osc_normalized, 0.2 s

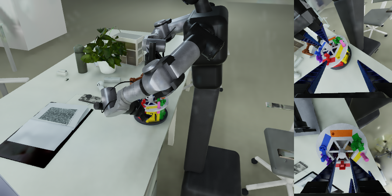R 247 114 158, -1 1 -100, -83 55 1, 45. L 238 249 144, -37 -77 -52, -72 59 -37, 102. Camera -52 1177 834, 25 -80 -54, -96 -29 0

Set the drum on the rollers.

[0.004, -0.001, 0.001, -0.007, -0.006, 0.008, 0.11, 0.000, 0.000, 0.000, 0.000, 0.000, 0.000, -0.99]
